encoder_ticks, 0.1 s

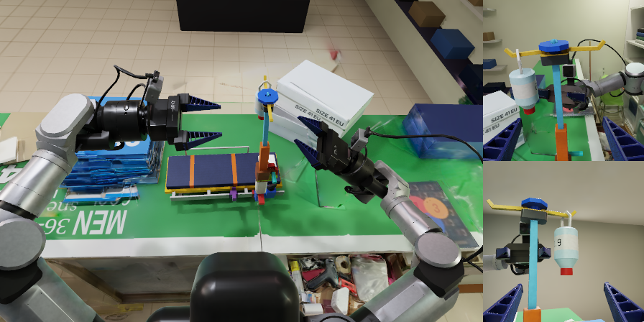R joints 93 -136 -92 -78 -55 -77 -29, 469 -188 405, 21 79 58, 97 -25 0, 80. L joints 43 149 62 -68 37 -68 -3, 433 18 477, 4 -100 4, -100 -4 -3, 79. Camera -5 -1 922, 59 -6 -81, -4 -100 4
3106,502,1005,1157,1420,1169,1721,80,2537,3739,2752,1274,2469,1275,2011,79

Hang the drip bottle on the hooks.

3129,503,978,1161,1435,1171,1728,80,2540,3737,2750,1279,2467,1269,2011,80
